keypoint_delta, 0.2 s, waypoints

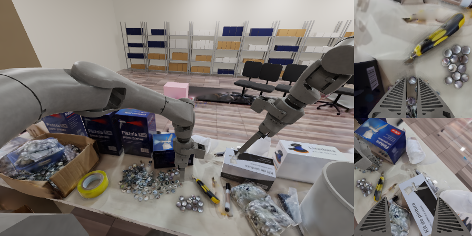R 315 412 476, -22 94 26, 76 0 65, 119. L 32 614 465, 0 100 0, -7 0 -100, 27. Base. Camera 635, 0 51 86, 100 -1 0

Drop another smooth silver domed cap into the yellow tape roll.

R500501500500500501500498500 L501502499498500496500500505 B499501500
